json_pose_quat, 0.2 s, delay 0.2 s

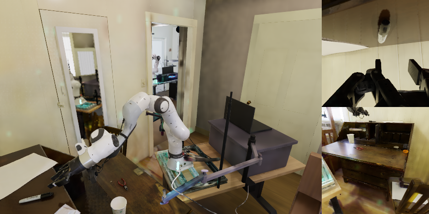R 761 340 341, 88 2 -47, -2 100 1, 46. Camera 467 1097 940, -28 -90 -34, -95 30 0
{"arm": {"position": [0.761, 0.340, 0.341], "rotation": [0.514, -0.005, 0.858, 0.010], "gripper": 0.046}}

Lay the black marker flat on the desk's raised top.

{"arm": {"position": [0.748, 0.331, 0.344], "rotation": [0.503, -0.002, 0.864, -0.003]}}
